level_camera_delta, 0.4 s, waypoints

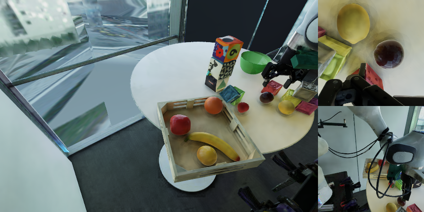R 486 405 510, 0 100 1, -99 0 11, 79. Camera 498, 0 72 70, 100 0 0

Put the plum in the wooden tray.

R500573505499498500501
